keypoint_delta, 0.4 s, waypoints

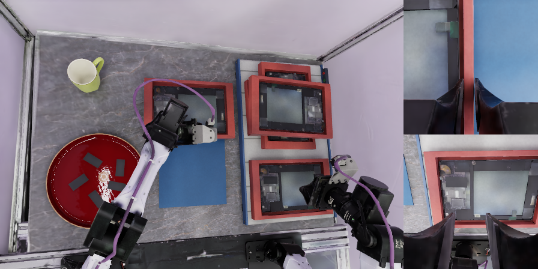R 499 676 -62, -2 87 49, 100 1 2, 39. L 166 848 108, 75 66 3, 2 1 -100, 12. Camera 900, 23 96 13, 97 -23 0

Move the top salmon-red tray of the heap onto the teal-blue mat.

R500500500494500500503500501 L502459504507491520509489496
